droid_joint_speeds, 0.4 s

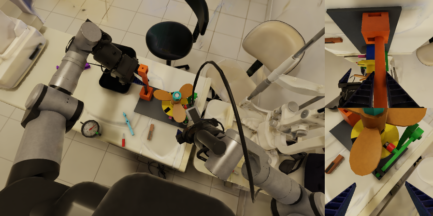R joints -46 -50 43 -134 -46 83 -56, 354 -61 103, 42 37 -83, 68 -73 2, 102. L joints -62 45 -20 -39 99 95 4, 474 177 133, -3 -72 -69, 100 -5 0, 24. Camera 163 0 786, 32 10 -94, 31 -95 0

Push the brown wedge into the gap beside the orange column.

[0.00, 0.00, 0.00, 0.00, 0.00, 0.00, 0.00, 0.00, -0.03, 0.00, -0.02, 0.04, -0.02, 0.00, 0.01, 0.65]
